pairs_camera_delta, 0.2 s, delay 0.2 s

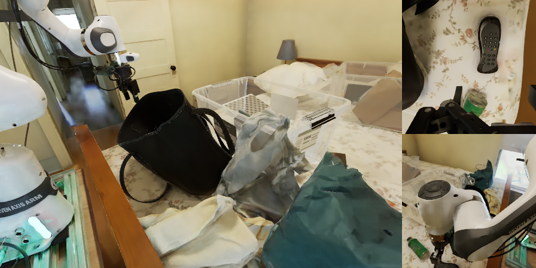R -324 -159 957, 15 85 50, -73 -24 64, 79. Camera 544, -5 -87 -49

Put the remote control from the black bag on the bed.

done
